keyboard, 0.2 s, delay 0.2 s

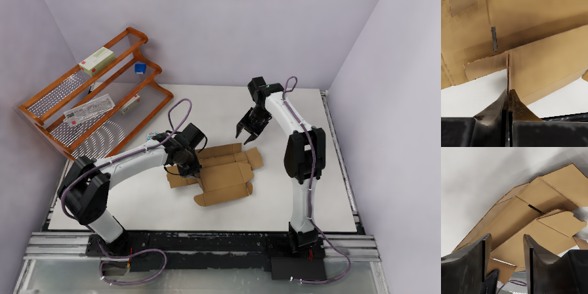R 126 861 569, -22 98 4, 80 20 -57, 37. L -44 879 416, 25 93 26, 91 -32 25, 1. Camera 969, 4 85 52, 100 -5 0

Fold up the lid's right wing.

R> a5 s4 k3 e7 l1 z10 L> x1
